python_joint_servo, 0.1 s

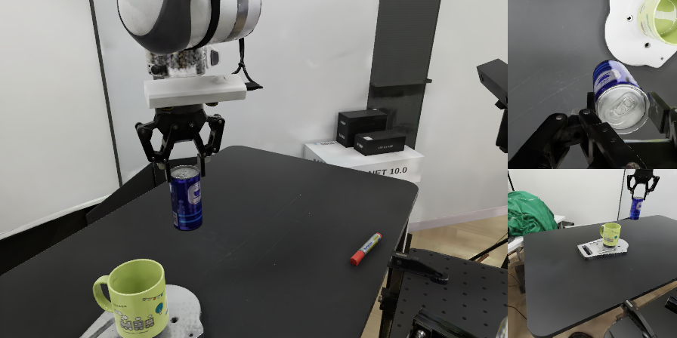R joints 1 6 -13 -130 1 138 29, 522 -111 260, 1 -1 -100, 66 75 0, 52. Camera 155 371 540, 40 -82 -42, -90 -44 0
arm.servo_j([0.025, 0.111, -0.234, -2.277, 0.023, 2.412, 0.502])
arm.gripper.move(0.052)

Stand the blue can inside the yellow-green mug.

arm.servo_j([0.072, 0.072, -0.197, -2.273, 0.009, 2.356, 0.596])
arm.gripper.move(0.012)
